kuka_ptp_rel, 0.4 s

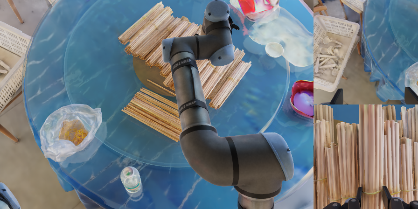R joints -74 -133 -60 -70 87 43, 810 -300 124, 13 -1 -99, -44 -90 -5, 33. L joints -44 -52 -111 -85 70 42, 374 455 405, 49 3 -87, 0 -100 -3, 88. Camera 61 -241 1223, 41 8 -91, 19 -98 0

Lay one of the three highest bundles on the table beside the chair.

R: PTP_REL {A1 -0.02, A2 0.25, A3 0.42, A4 -0.67, A5 0.00, A6 -0.02}
R: GRIP(0.0)
